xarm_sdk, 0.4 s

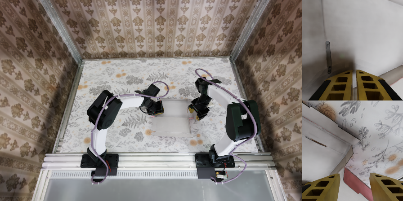R 240 -221 74, -15 18 -97, -84 -54 3, 39. L 289 -31 14, 3 -51 -86, 4 -86 51, 0. Camera -169 0 946, 50 3 -86, 0 -100 -3
right.set_servo_cartesian([240.2, -221.5, 74.1, 178.3, 13.5, -58.0])
right.set_gripper_position(357)
left.set_servo_cartesian([289.5, -30.7, 13.8, 149.0, -0.1, 2.7])
left.set_gripper_position(0)

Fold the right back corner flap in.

right.set_servo_cartesian([239.9, -219.2, 64.7, 180.4, 15.1, -77.5])
right.set_gripper_position(367)
left.set_servo_cartesian([292.3, -20.2, 7.0, 151.6, -0.3, 3.8])
